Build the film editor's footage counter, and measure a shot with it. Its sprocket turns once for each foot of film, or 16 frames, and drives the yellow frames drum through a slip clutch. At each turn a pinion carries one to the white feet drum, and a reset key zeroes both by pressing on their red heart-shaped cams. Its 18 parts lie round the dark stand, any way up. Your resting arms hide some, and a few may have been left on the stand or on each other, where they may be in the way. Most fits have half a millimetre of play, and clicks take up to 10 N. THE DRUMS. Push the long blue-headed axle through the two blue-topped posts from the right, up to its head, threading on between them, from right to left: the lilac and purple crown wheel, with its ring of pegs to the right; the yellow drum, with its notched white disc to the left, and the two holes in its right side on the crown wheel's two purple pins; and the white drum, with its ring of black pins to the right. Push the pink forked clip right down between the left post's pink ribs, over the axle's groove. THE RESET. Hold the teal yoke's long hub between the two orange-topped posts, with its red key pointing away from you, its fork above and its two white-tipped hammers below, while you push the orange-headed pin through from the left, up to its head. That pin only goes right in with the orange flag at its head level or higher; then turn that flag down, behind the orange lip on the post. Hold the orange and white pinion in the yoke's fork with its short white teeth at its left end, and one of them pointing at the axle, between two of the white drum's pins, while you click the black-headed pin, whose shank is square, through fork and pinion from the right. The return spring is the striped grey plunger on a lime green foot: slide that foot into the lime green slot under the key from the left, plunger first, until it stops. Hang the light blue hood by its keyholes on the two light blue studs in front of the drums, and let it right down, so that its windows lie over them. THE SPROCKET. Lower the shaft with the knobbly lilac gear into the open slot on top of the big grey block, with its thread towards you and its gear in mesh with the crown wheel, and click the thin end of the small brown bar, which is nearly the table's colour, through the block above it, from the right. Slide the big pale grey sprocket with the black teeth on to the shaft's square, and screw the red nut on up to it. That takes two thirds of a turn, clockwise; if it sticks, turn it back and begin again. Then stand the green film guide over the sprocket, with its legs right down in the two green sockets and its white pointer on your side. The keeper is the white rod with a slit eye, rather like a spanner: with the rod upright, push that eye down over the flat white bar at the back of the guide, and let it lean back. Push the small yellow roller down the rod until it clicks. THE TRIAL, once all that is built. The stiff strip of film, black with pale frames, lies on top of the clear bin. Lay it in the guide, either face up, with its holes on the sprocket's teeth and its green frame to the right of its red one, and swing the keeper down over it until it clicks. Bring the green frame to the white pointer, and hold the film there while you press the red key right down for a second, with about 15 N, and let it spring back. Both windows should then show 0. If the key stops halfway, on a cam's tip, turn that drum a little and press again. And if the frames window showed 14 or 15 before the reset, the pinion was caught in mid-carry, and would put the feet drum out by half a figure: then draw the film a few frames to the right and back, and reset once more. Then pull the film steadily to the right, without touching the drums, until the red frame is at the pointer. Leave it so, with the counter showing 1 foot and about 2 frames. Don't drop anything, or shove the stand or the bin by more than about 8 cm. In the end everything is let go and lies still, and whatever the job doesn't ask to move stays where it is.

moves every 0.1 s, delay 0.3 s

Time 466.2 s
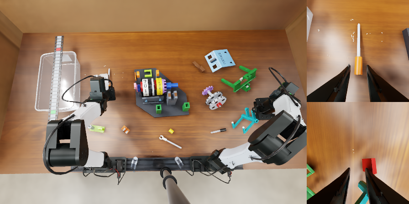C573 R634713306518598503498503400035 L438721338493581559599501510038

R501497501501500499465 L500501500499500500462
R501498501501500500489 L500500500500500500485
R500498501 L500500500500500500485
R501497501 L500500500500500500485
R501498502
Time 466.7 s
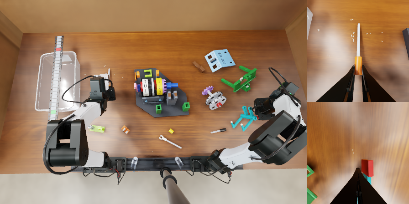C573 R634713306518598503497503400000 L438721338494581559599501510016

R501498502
R501498502
R500498501
R501498501
R501498501
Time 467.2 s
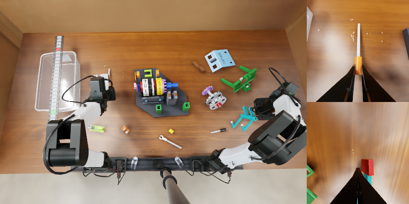C573 R634713305518598503497503400000 L438721338494581559599501510016

R500498502
R500498502
R500498502
R500498502
R501498502
R500498501
R501498501
R501499501
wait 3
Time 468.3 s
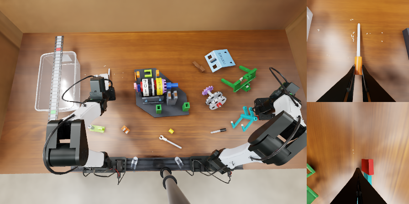C573 R634713306518598503497504400000 L438721338494581559599501510016

R495489501499499501500
R490478500
R493472503504498503500
R497471506509498504500
R501485502513498508500
R505498495516498513500
R505506488517498516500
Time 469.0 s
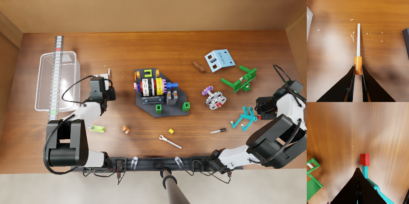C573 R632706305516599504498504400000 L438721338494581559599501510016

R501509488517496517500
R496510493513495514500
R492513495510495513500
R491516494508496512500
R493518492507497512500
